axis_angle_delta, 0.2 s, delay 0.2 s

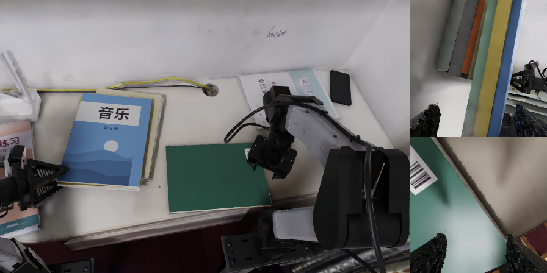R 175 -283 55, -6 -5 -100, -61 -79 8, 50. L 221 211 57, 32 -88 -34, 14 -31 94, 62. Camera -112 12 746, 50 -20 -85, -18 -98 12

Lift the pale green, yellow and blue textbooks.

right position: 6.5 3.0 0.3; rotation: 0.01 -0.32 0.95 13.2; gripper: 5.0
left position: -0.1 -1.5 0.2; rotation: 0.60 -0.48 0.64 2.1; gripper: 6.2
